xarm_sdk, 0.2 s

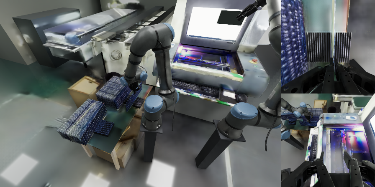R 528 -282 800, 16 59 -79, 97 -25 0, 50. L 384 462 150, 0 0 -100, -27 -96 0, 4. Camera -579 292 1007, 74 8 -67, 11 -99 0
right.set_servo_cartesian([527.7, -281.8, 800.1, 179.9, -38.0, 75.3])
right.set_gripper_position(485)
left.set_servo_cartesian([383.9, 461.8, 150.1, 179.9, 0.0, -15.8])
left.set_gripper_position(36)

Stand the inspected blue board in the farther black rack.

right.set_servo_cartesian([527.5, -281.7, 800.3, 179.9, -37.9, 75.4])
right.set_gripper_position(481)
left.set_servo_cartesian([384.1, 460.8, 147.5, 180.0, 0.0, -16.3])
left.set_gripper_position(0)
